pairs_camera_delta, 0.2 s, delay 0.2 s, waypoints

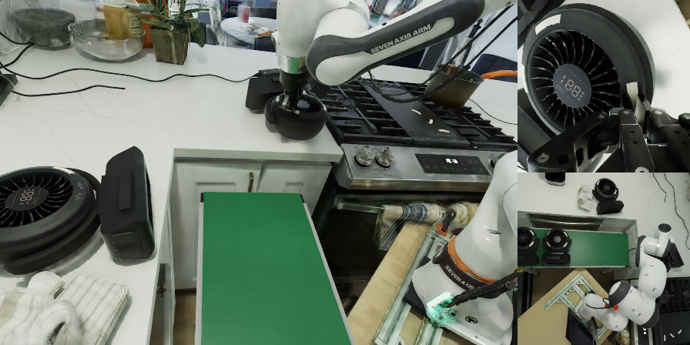R 97 -184 807, 7 45 89, -46 81 -37, 11. Camera 486, 15 -76 -63

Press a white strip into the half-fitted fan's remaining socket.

position x=+2 y=+5 z=+9 rotation rx=-0.1 ry=-0.7 rz=-0.6 grip=-11
